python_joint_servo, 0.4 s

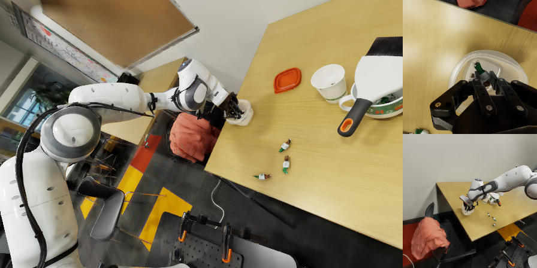R joints 9 54 -11 -91 14 144 78, 678 -15 39, 0 0 -100, 100 2 0, 24. Camera 214 -519 636, 38 71 -59, 25 -69 -67
arm.servo_j([0.152, 0.937, -0.201, -1.586, 0.250, 2.509, 1.354])
arm.gripper.move(0.024)

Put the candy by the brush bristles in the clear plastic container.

arm.servo_j([0.152, 0.937, -0.201, -1.590, 0.250, 2.512, 1.353])
arm.gripper.move(0.039)
